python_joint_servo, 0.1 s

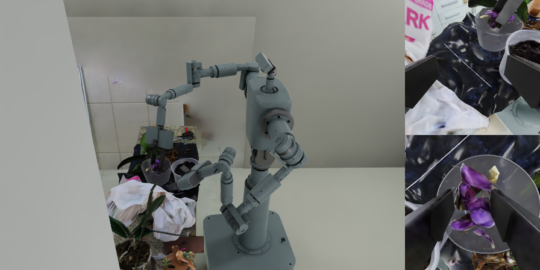R joints 4 110 14 -33 88 77 5, 574 171 111, 15 38 -91, 75 -65 -15, 47. L joints 42 78 69 123 127 133 15, 485 351 146, 58 -50 -64, -65 -76 1, 88. Camera 499 1558 1219, -9 -82 -56, -99 11 0
right.servo_j([0.073, 1.927, 0.251, -0.569, 1.534, 1.345, 0.088])
right.gripper.move(0.047)
left.servo_j([0.729, 1.366, 1.201, 2.150, 2.223, 2.316, 0.256])
left.gripper.move(0.088)

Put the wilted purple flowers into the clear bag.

right.servo_j([0.053, 1.924, 0.238, -0.579, 1.526, 1.331, 0.093])
right.gripper.move(0.002)
